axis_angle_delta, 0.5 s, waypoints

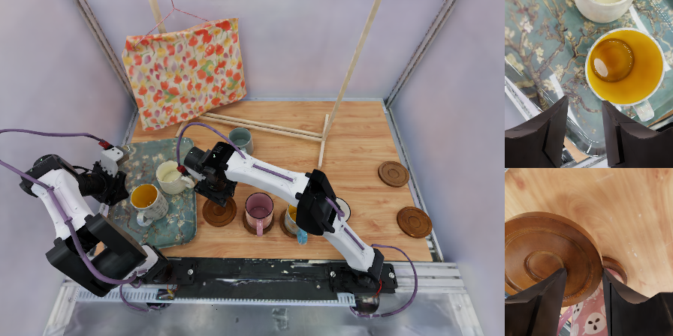R 212 121 105, 9 20 -98, 89 -45 -1, 38. L 208 423 171, 53 -31 -79, -54 -84 -4, 36. Camera -117 12 856, 51 2 -86, 2 -100 -2

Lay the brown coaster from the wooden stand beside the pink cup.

right position: -0.5 -0.5 -6.6; rotation: 0.69 -0.48 -0.55 5.3; gripper: 0.0
left position: 0.0 0.0 0.0; gripper: 3.6
